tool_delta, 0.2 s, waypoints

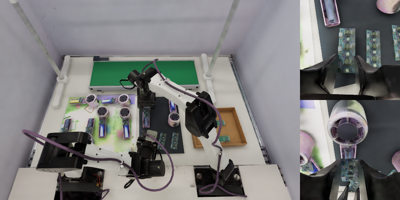R -5 772 418, 1 98 17, 100 -2 4, 27. L 9 805 252, 20 42 89, 98 -2 -21, 28. Camera 851, 1 86 52, 100 -2 0

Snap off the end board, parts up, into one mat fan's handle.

R499500500500499501473 L485493501501499504472
